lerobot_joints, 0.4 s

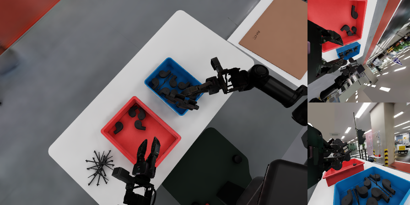R joints -2 -40 1 -96 -142 49 -19, 472 -150 224, 56 81 -17, -21 -7 -98, 3. L joints -9 46 -4 -116 99 56 5, 447 102 229, 46 -79 -40, -42 -59 69, 54. Camera 401 112 1098, 16 -16 -97, -75 -66 -2
{"right_j1.pos": -1.6, "right_j2.pos": -40.2, "right_j3.pos": 1.0, "right_j4.pos": -96.3, "right_j5.pos": -142.1, "right_j6.pos": 48.8, "right_j7.pos": -19.1, "right_grip.pos": 4, "left_j1.pos": -8.9, "left_j2.pos": 46.5, "left_j3.pos": -3.6, "left_j4.pos": -116.0, "left_j5.pos": 98.9, "left_j6.pos": 56.0, "left_j7.pos": 5.2, "left_grip.pos": 56}

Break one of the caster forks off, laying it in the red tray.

{"right_j1.pos": 15.8, "right_j2.pos": -33.1, "right_j3.pos": -2.4, "right_j4.pos": -111.2, "right_j5.pos": -162.0, "right_j6.pos": 30.3, "right_j7.pos": -27.4, "right_grip.pos": 0, "left_j1.pos": -20.1, "left_j2.pos": 40.5, "left_j3.pos": -17.2, "left_j4.pos": -113.8, "left_j5.pos": 78.8, "left_j6.pos": 56.0, "left_j7.pos": -16.6, "left_grip.pos": 57}
